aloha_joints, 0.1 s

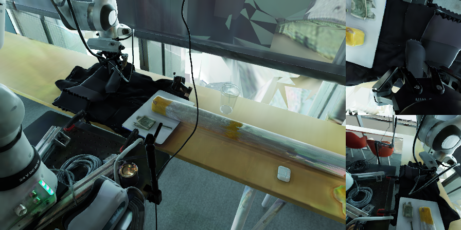R joints -1 28 14 -116 -10 140 3, 570 131 142, -6 -2 -100, -29 96 0, 49. Camera -152 -544 745, 66 34 -67, 47 -89 0
[-0.020, 0.494, 0.252, -2.019, -0.176, 2.438, 0.054, 0.55]

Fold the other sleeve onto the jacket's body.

[-0.019, 0.330, 0.285, -2.124, -0.139, 2.471, 0.128, 0.72]
